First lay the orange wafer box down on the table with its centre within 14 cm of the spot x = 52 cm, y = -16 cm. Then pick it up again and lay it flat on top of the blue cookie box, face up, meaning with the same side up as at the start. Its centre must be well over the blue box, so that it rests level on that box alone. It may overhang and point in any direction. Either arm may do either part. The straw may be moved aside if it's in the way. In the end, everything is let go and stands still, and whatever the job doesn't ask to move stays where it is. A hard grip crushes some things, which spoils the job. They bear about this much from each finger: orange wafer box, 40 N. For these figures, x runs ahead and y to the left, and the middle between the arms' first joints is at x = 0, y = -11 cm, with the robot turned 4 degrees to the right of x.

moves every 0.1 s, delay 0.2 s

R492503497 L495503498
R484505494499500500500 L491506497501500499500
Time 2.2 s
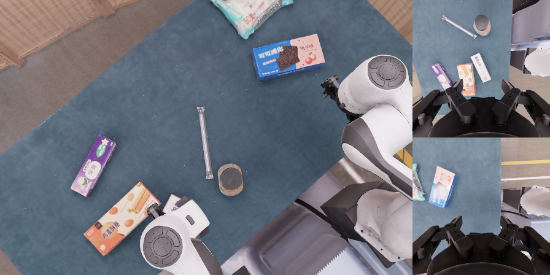C582 R587798306501600499560499420085e657712211 L483793232497600502560504420085e558712136

R471511489498499500490 L483512495501499498490
R464513487497499501490 L479516494501499498490
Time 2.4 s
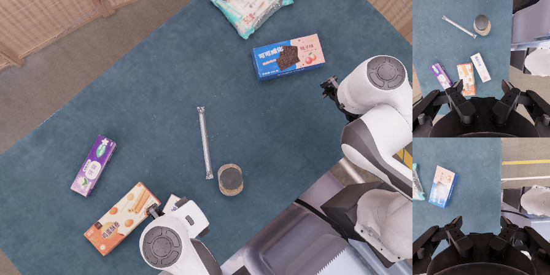C582 R586799305501600499560499420085e656711211 L482794231497600503560504420085e558712136

R454516483496500501482 L472520493501500498483
R448517480496500501490 L469522491502499498490
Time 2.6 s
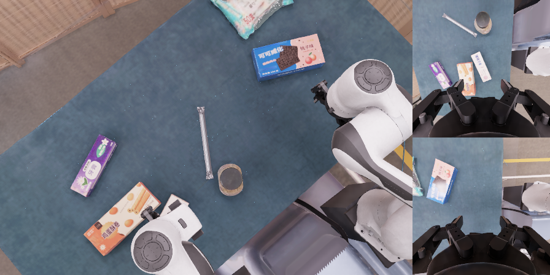C582 R577802302500600497561497421075e654709216 L477797230499600504561503421075e556711138

R441519478496499501481 L465524489502499497482
R440520478496499501489 L465525489502499497489
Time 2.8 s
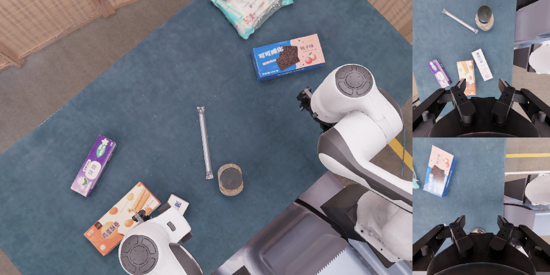C582 R570804299500600494561496421069e651707219 L473800228501600504562503421069e553709141

R440521478496499501481 L464524490502499497480
R440521479496499501490 L464524491502499497489
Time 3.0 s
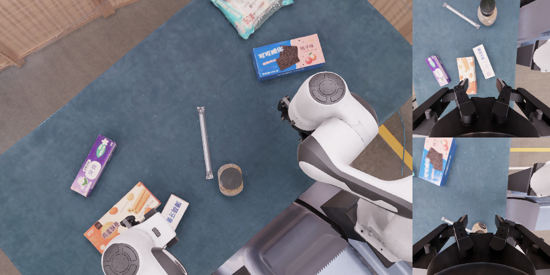C582 R554810292499600491562493422053e643705228 L464807225503600506563503422054e548707146

R439520478495499501480 L464524491502499497479
R439520478495499500489 L464525491502499497488
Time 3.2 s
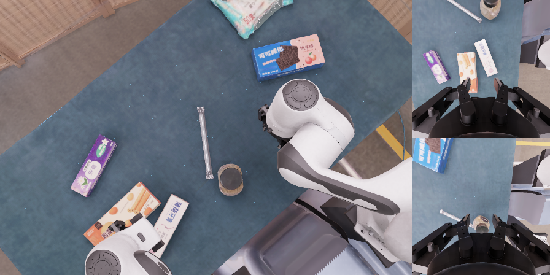C582 R545813289498599489563492422047e637704233 L458811223505600507564503423049e544706149

R439520478495499501480 L465525490502499497478
R440521478496499501489 L465524490502499497486
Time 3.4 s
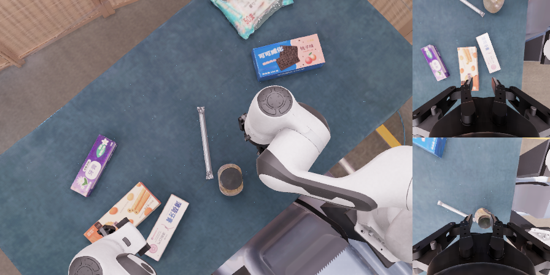C582 R533818284498599485563490423036e628704240 L451816221507599509564502424039e537704154

R440520478496500501479 L464524491502499497478
R439520478496499500489 L464525491502499496485
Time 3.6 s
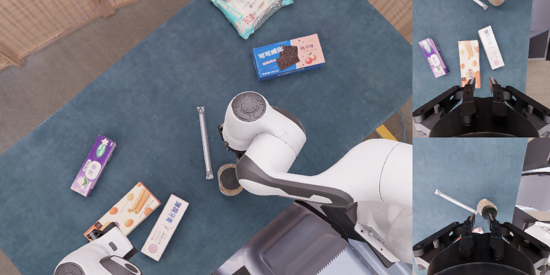C582 R520822279497598482564488424026e619706246 L444821219509599510565502424029e531704160

R439520478496499500480 L465527491502499496483
R440521478496499501490 L466527491503499497490
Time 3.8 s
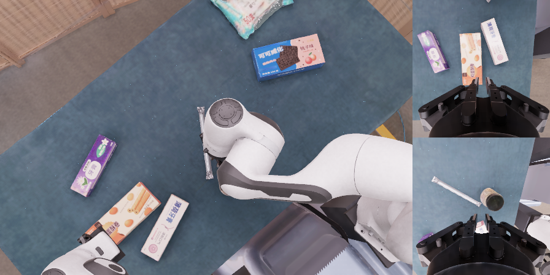C582 R508826275497598479565486425016e610709252 L437826216511599511566501425014e524704166

R442522479496499501491 L468528492503499497493
R444524479496499501500 L470529492502499497500
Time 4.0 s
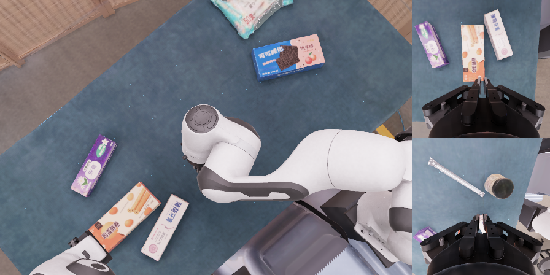C582 R495831270497597476565484426005e600714257 L430832214514598513567500426004e517706173

R452526484496499500500 L476528495502500497500
R460525486497499500500 L481525497502500498500
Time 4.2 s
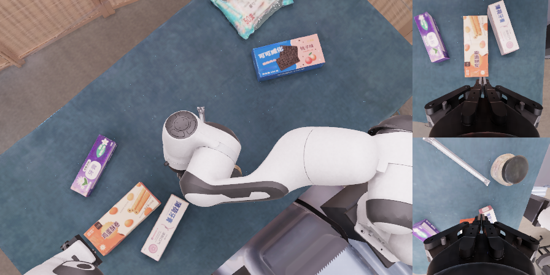C582 R484836265496596473566483427002e591721261 L423838212515598515568500426001e510709179

R474523492 L488520498502499498499
R482522494498500500499 L492518498
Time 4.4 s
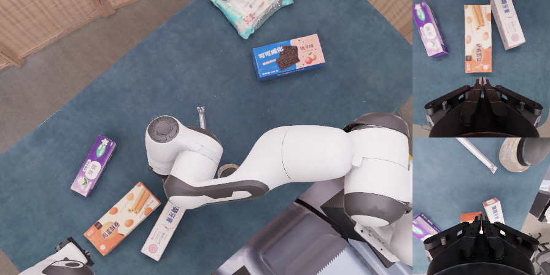C582 R474841262495595470567481428002e583728264 L419843211517597516568500426001e503712184

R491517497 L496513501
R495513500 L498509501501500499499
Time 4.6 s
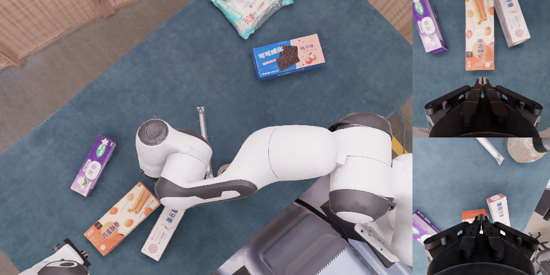C582 R469846260496595469567480428002e578733265 L417847210518597517568500427001e500715186

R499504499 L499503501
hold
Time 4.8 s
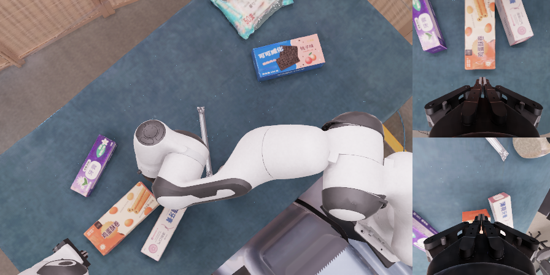C582 R468850260495595468567479429002e576736266 L416850210519597517568500427001e498716187

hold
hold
